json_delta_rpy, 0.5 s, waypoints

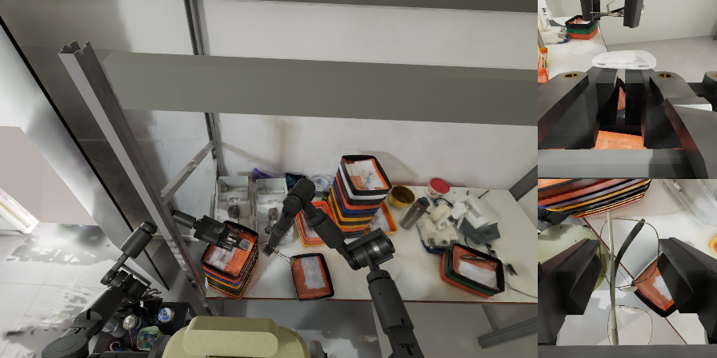R 436 -83 374, 9 13 -99, 81 -59 0, 43. L 447 27 358, -23 -92 -31, -97 24 1, 4. Camera -56 -48 1344, 66 -1 -75, 3 -100 3

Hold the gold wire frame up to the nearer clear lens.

{"right": {"position": {"x": 7.1, "y": 93.0, "z": 22.6}, "rotation": {"roll": 1.2, "pitch": -0.1, "yaw": 18.2}, "grip": 0.47}, "left": {"position": {"x": 0.2, "y": -1.1, "z": 3.6}, "rotation": {"roll": 0.1, "pitch": 0.2, "yaw": 0.1}, "grip": 0.08}}
